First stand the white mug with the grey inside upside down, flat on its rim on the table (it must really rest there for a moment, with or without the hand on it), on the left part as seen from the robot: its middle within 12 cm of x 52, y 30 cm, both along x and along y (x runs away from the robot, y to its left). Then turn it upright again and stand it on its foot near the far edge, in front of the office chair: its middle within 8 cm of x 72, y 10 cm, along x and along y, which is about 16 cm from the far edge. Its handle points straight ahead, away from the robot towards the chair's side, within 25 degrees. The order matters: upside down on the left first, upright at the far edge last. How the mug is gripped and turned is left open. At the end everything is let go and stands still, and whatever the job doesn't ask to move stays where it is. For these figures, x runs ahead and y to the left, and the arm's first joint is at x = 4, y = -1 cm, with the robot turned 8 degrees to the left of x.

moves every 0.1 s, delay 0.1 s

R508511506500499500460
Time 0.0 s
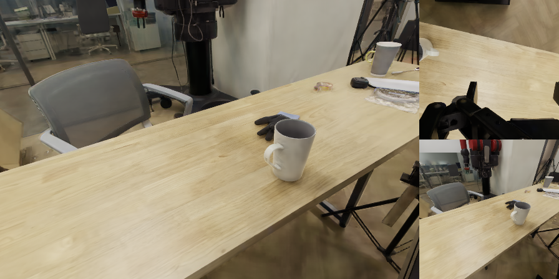C533 R497486312499599488425492434083e578380240

R516522513500498500460
R524532519500497500460
R522528519501497499473
R522530520502495500487
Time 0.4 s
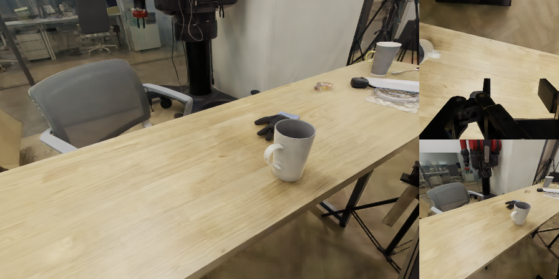C533 R502493315499599487426491434043e577380242

R521530521502494501500
R524534523502493501500
R522528520502494501500
R523529520502493501500
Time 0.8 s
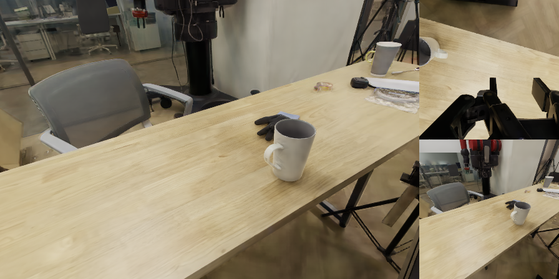C533 R508502320499599488429490430042e575379246

R524530521503492502500
R526534522504491502500
R523528519503492502500
R524530518503492502500
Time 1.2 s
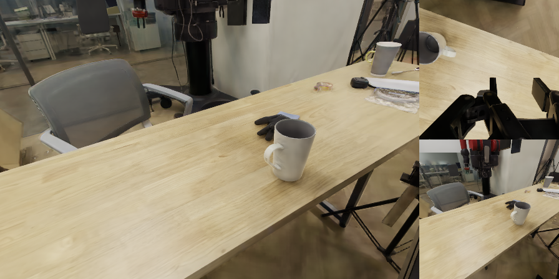C533 R514511325497599489434490425042e573379250

R524530520504491502500
R527534522504490503500
R523528518504491502500
R524530518504491502500
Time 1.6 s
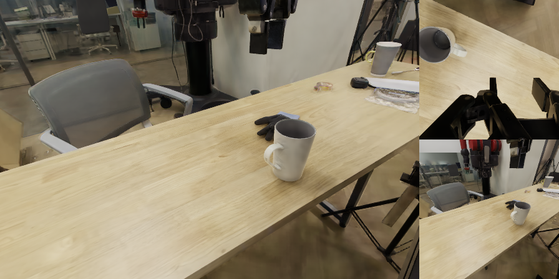C533 R521520330496600492441491420042e570380256

R523531518505491502500
R525534519505490503500
R521529515504492502500
R522530516504492502500
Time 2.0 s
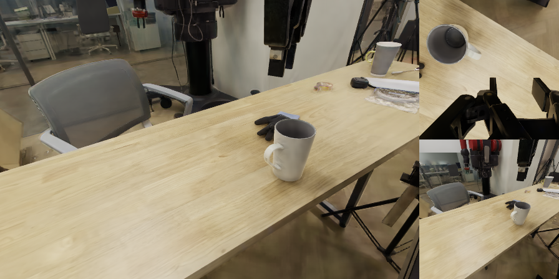C533 R528529335495600496449494414042e566381262

R521532518505492502500
R523534519506491502500
R521530516505493501500
R520528514505494499500
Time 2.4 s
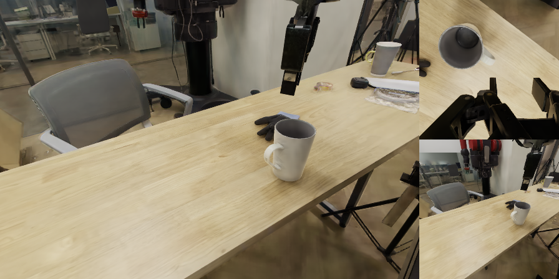C533 R534538339493600500457497410042e562383270

R515524512505495499500
R510520512505495499500
R507517511505495500500
R505514510504496500500
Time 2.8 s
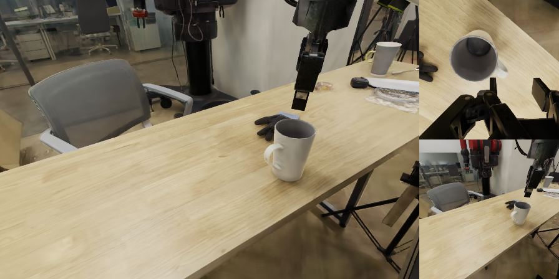C533 R539544342495600504461501408042e558386277

R504511510504497500500
R504510510503498500500
R503509510503498500500
R502508509503498500500
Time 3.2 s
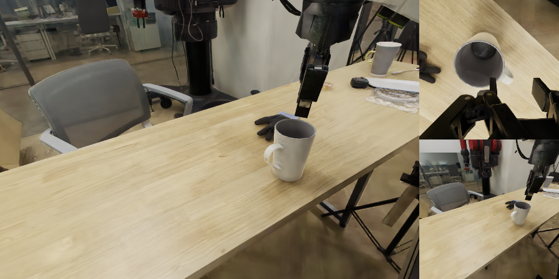C533 R541548343495600506463504407042e556388281

R502509509503498500500
R501506508502498501500
R500504508
R499502507
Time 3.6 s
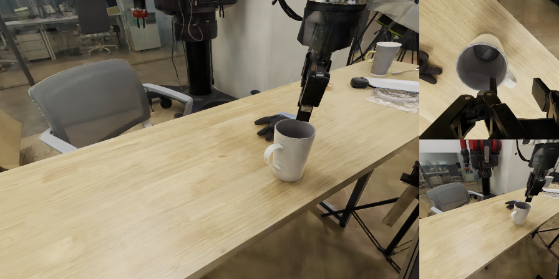C533 R542550343495600507465505406042e556389283

R499500507
R498500506
R498500506
R498500505
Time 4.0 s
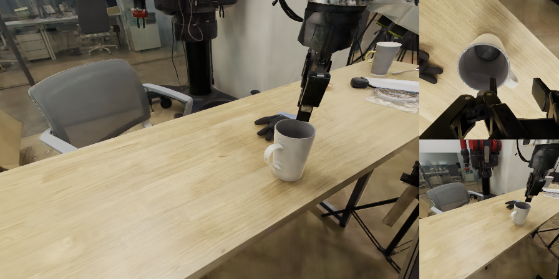C533 R542549344495600508465505406042e556390284

R499501503
R500501502
hold
hold
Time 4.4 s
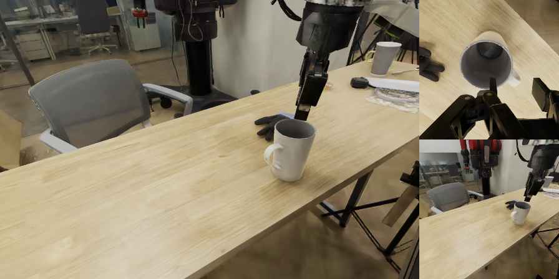C533 R542550345494600508465506406042e556390284

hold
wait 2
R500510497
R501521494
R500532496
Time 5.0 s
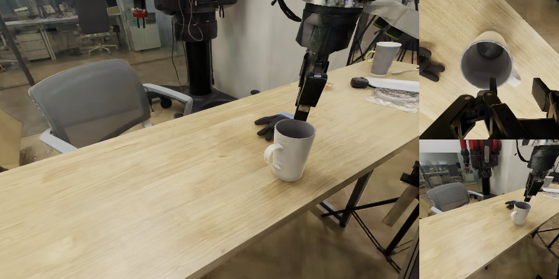C533 R541551345494599509465506406042e556391287

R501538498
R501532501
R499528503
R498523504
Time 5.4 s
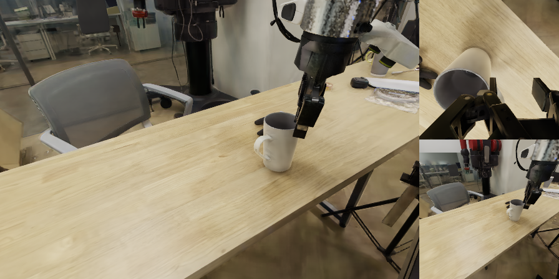C533 R542560344495600508465506406042e557397295

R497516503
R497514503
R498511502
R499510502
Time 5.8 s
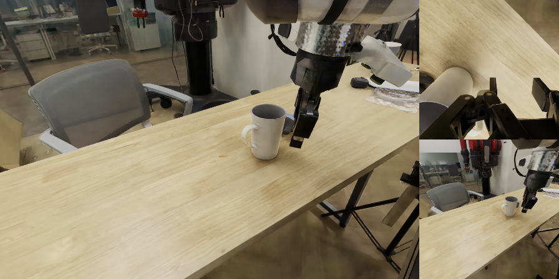C533 R541565344494600508465506406042e557401301

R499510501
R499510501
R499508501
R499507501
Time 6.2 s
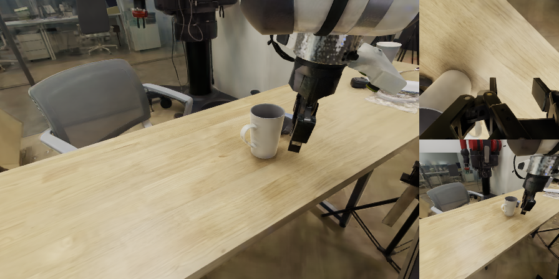C533 R541568345494600508465506407042e557404303

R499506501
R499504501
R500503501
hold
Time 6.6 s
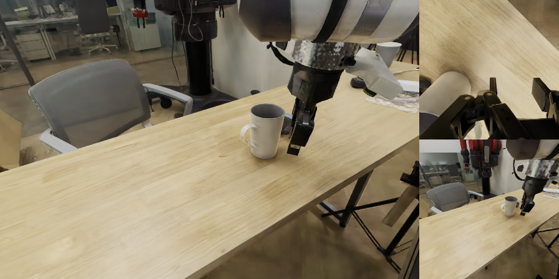C533 R541569345495600508465506407042e557405304

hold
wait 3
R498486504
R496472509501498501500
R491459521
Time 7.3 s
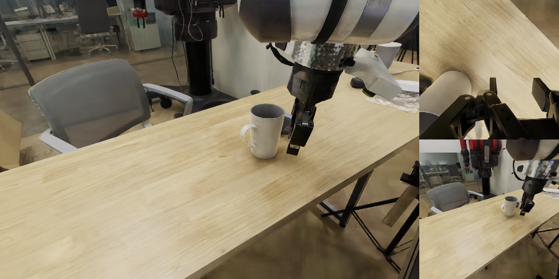C533 R541569346494599509465506406042e556404303

R487447530
R482451536499499501500
R477459538499500502500
R480473528
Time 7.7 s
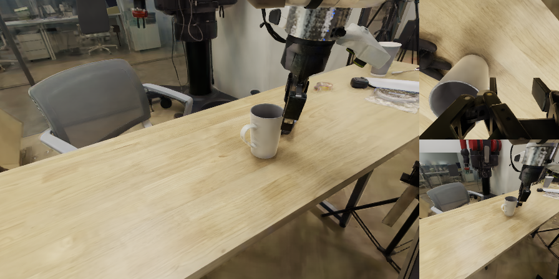C533 R537558358493599510468507405042e554399298

R485493523499500502500
R489507521
R492520515
R493528510
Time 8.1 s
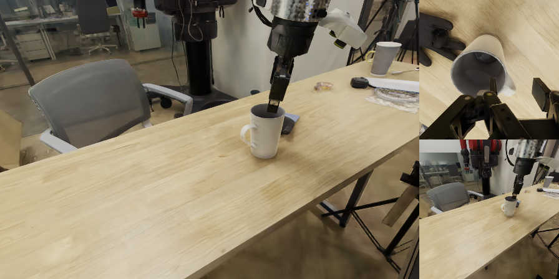C533 R534556365491599511469508405042e553400298

R495526505
R495523505
R496518505
R496514505
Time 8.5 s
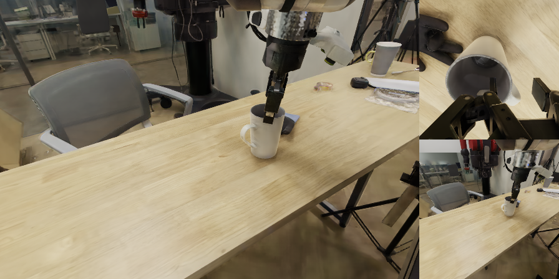C533 R533564366491599509468506405042e551405303

R496509504
R497507504
R497507504
R497507504
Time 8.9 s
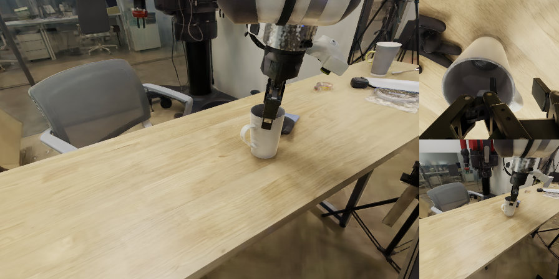C533 R532567366491599509468506405042e551408306

R497507503
R497507503
R498505503
R498502503
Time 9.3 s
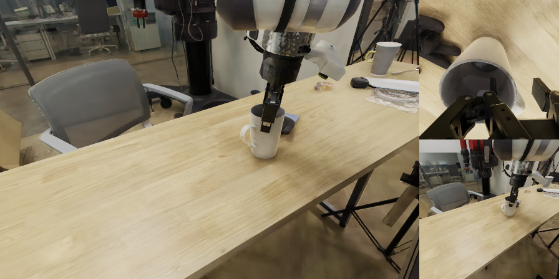C533 R532570366491599509468506405042e551409307

R498500502
R498499502
R498498502
R498498502
R499499502
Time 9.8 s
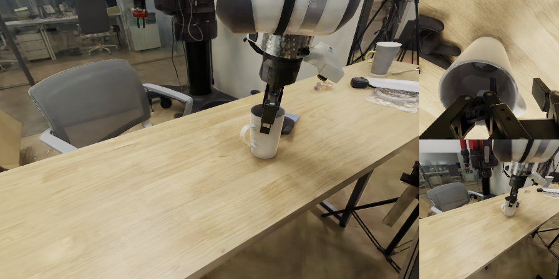C533 R532570367491599509468506405042e551410307

R499499501
hold
hold
hold
R500500499500499500460
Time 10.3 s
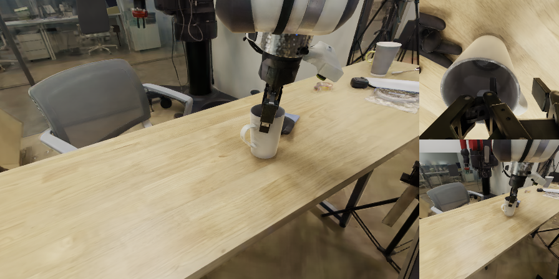C533 R532570367491599510468506405042e551410307

R500500499500499500460
R500500499500499500460
R500500499500500500471
R501500499500500500486
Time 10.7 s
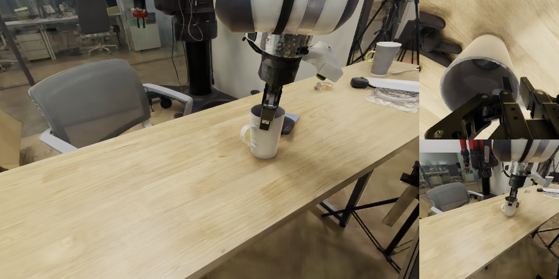C533 R531570367491599510469507405006e551410307

R501500499499500500494
R501500499499500500494
R501500499499500500494
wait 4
R495487496498506500494
R490475493497511500494
R479468486496516499494
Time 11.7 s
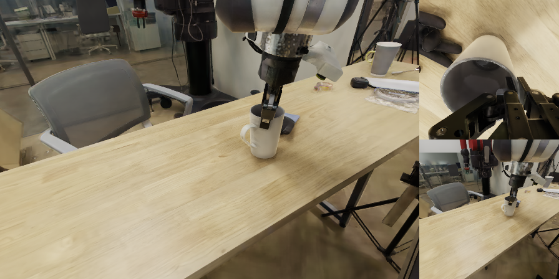C533 R531569367491599508466504406006e549409306

R467462482498519499494
R459459480500519499494
R455462476501519499494
R457466472501519499494
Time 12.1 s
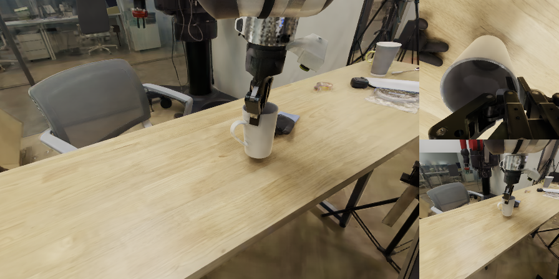C533 R521563362494600505451501413006e542406299

R459470472502519499494
R470475478502516500494
R470478479502516500494
R469479480503517501494
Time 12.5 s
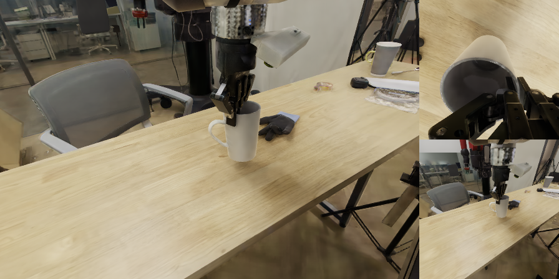C533 R509560355497600505438502421006e533403290

R465478478503518500494
R469479481503515501494
R465480480503515501494
R463482480503516501494
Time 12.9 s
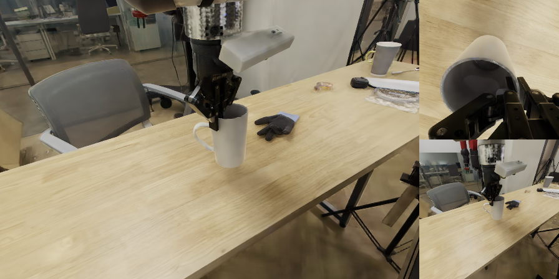C533 R500558349500600506427504431006e527403282

R460482479503518501494
R465484484503514501494
R461486485504514501494
R459488487504516501494
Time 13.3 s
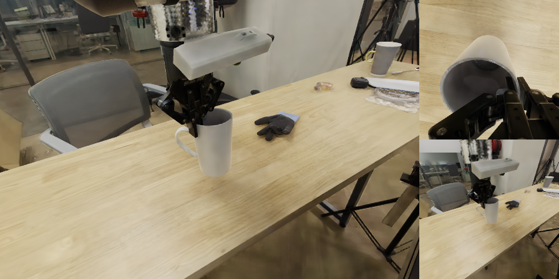C533 R490556342501600507418505443006e522402275

R456490487505518501494
R462492491505514501494
R460495491505514500494
R459498490505515500494
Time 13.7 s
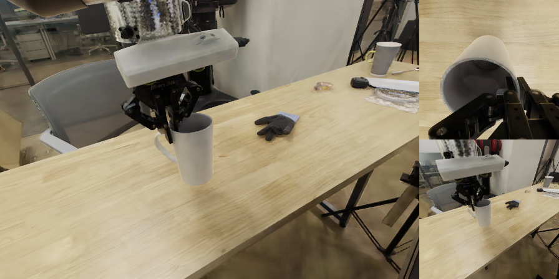C533 R479555336502600508411506455006e517403268

R454498489505517500494
R460497492505513501494
R457498491505513501494
R456500491504515501494
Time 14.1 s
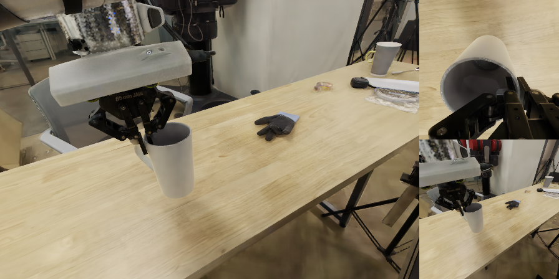C533 R469556330504599509405507468006e512407262

R452500489504517501494
R458499492504513501494
R456502491505514502494
R456506490504515502494
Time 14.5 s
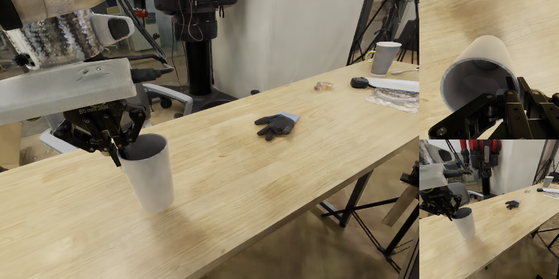C533 R459558326507599509402508482006e507412257

R456507489504516502494
R463504493504513502494
R467507496504513503494
R473509498503514503494
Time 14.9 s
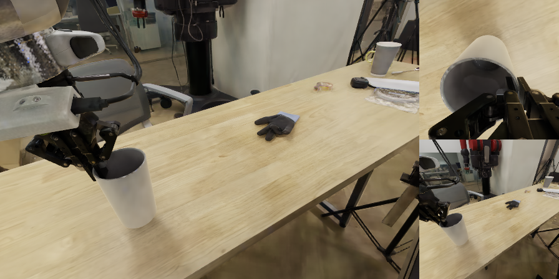C533 R450562322508599510401509495006e503417254

R476509499503514503494
R477508499502512503494
R479503499502509503494
R482502499502506503494
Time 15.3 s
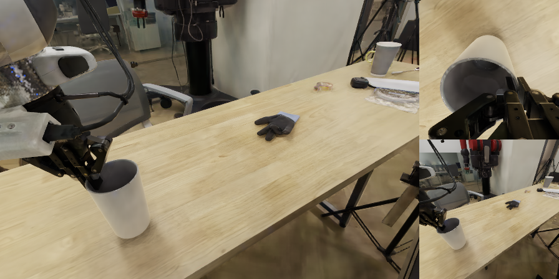C533 R448567321510599509401509506006e500422253

R484501499502504503494
R485502499502503503494
R485501498502503503494
R485501498502502503494
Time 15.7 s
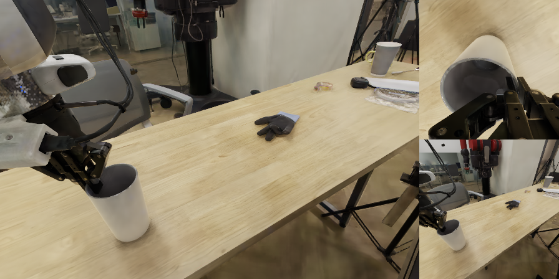C533 R447569322510599510401510507006e499424253

R485501498502502503494
R485500498501502504494
R486501499501502504494
R486501499501502504494
R486501499501502504494
R486501498501502504494
R486501498501502504494
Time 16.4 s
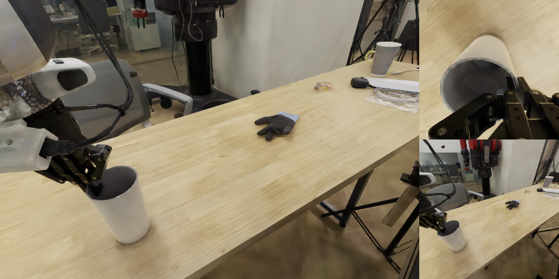C533 R447570321510599510401509508006e498425253

R487501499502501503494
R490501499
R494501500
R497501500
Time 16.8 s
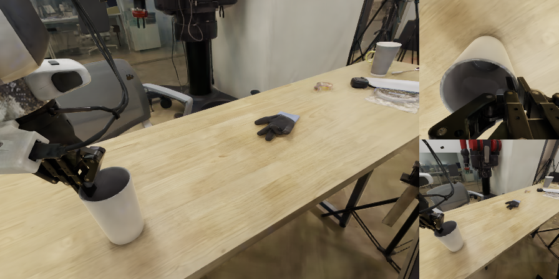C533 R444570321507599510401507509006e498426253

hold
R501500502
R502500502
R502501502
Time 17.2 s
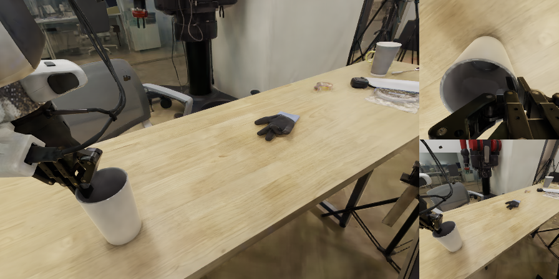C533 R443570321507599511401506508006e498426252

R502500502
R502500502
R502501502
R502501502
R502501502
R502501502
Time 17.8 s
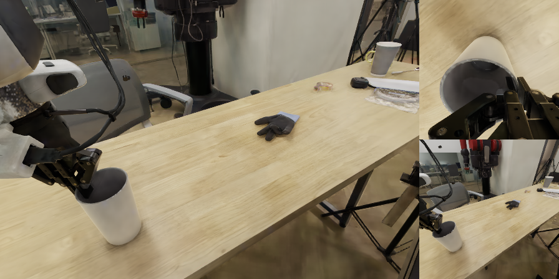C533 R443570321507599511401506509006e498426252

R501500501500500500540
R500499499500500500540
R499491498500500500540
R498483496499500500540
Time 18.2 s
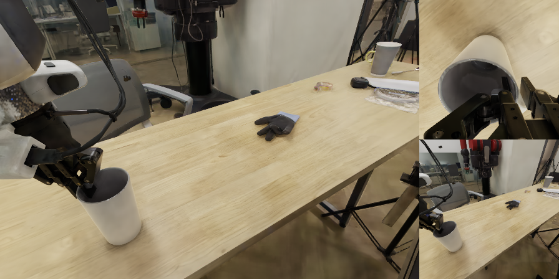C533 R443570321507599512401506509027e498426251

R496467493499500500540
R496454491498500500540
R501456488493505504533
R506463486487510508522
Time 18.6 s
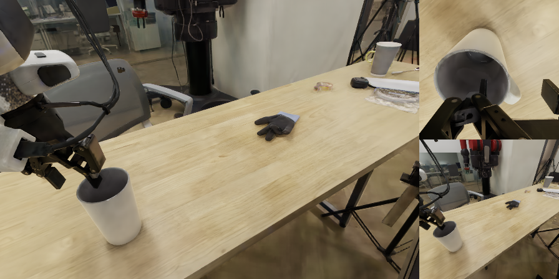C533 R440564323505599515401504510073e498424250

R515472486482514511510
R520478486479515513500
R521480486478515515500
R520478485479514517500
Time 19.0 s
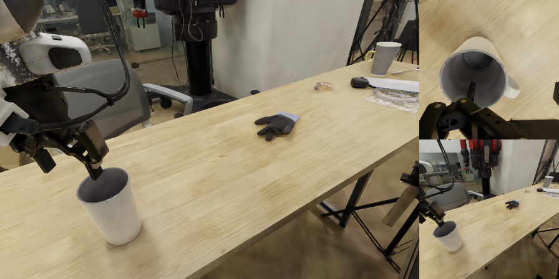C533 R443562323496600502404495528083e502419256

R520476485481514518500
R521475484482513519500
R525475483483513519500
R528475484483513519500
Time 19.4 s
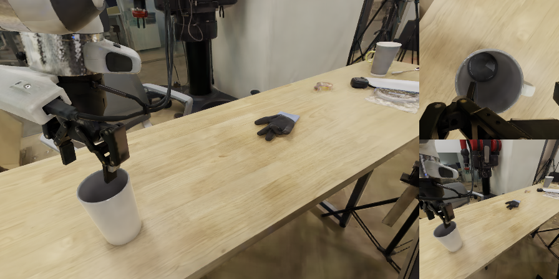C533 R449562323478597488413486547083e509413268

R536476485484512518500
R541478486485511518500
R533477484488507516500
R532480484488508517500
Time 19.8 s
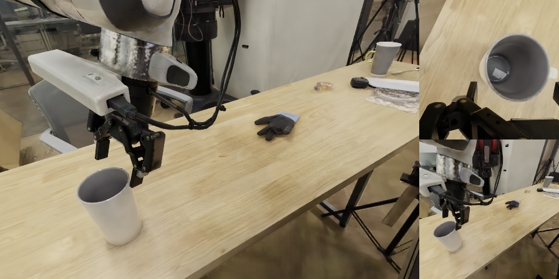C533 R461564323462591482425481563083e516410278

R530483483488509519500
R527487483487511521500
R524490485486512522500
R516492488486513523500
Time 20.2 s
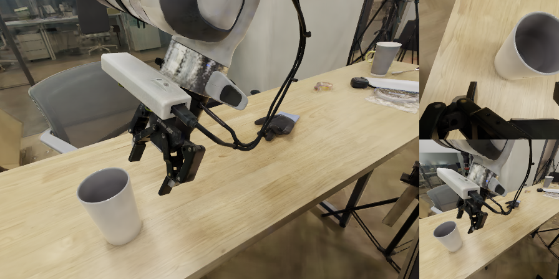C533 R472566321446582479438479576083e521410286

R509496490487514523500
R503499491487514523500
R499502491488514522500
R495502492488514522500
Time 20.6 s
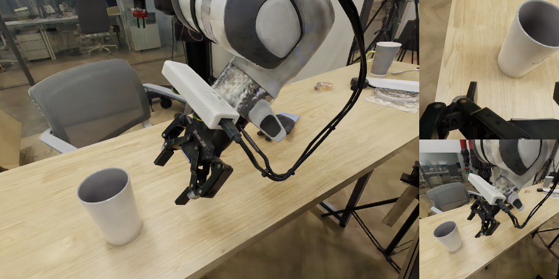C533 R478570320429567480457481588083e526414296

R493501493488514522500
R490499495488515522500
R487497498489515522500
R485492501493511518500
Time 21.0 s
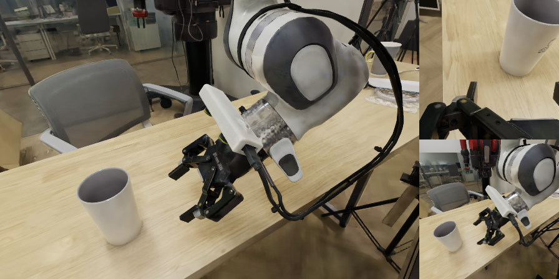C533 R480576318416552485476488596083e528424305

R483491502495510517500
R481488503495509516500
R480487503495510517500
R481484503497507514500
